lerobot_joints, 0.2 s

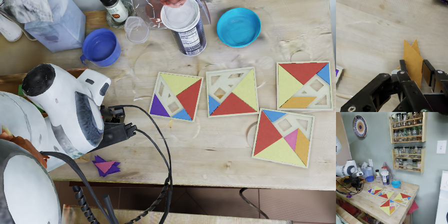R joints 14 5 10 -157 -4 163 8, 356 165 15, 0 0 -100, -33 94 0, 28. Camera 144 -205 856, 28 24 -93, 7 -97 -23
{"j1.pos": 14.0, "j2.pos": 5.0, "j3.pos": 10.1, "j4.pos": -157.1, "j5.pos": -4.1, "j6.pos": 162.7, "j7.pos": 7.6, "grip.pos": 33}

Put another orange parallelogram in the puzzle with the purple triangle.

{"j1.pos": 12.9, "j2.pos": 2.0, "j3.pos": 10.3, "j4.pos": -157.1, "j5.pos": -1.7, "j6.pos": 159.8, "j7.pos": 4.5, "grip.pos": 21}
